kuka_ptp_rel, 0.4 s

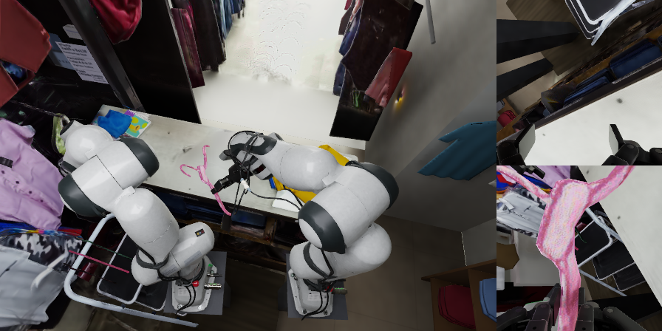R joints 8 -5 28 -147 73 127 -63, 283 158 177, -28 71 -65, 56 -43 -71, 24. L joints 32 12 12 -126 -18 116 -78, 365 522 121, -7 -39 -92, 71 62 -32, 85. Camera -171 -3 1184, 50 3 -87, 3 -100 -1

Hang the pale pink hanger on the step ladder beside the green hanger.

R: PTP_REL {A1 -0.51, A2 -0.06, A3 0.47, A4 0.00, A5 0.00, A6 -0.07, A7 0.01}
R: GRIP(0.0)
L: PTP_REL {A1 -2.04, A2 -0.42, A3 -1.56, A4 2.15, A5 -2.81, A6 -5.64, A7 -12.38}
L: GRIP(84.1)
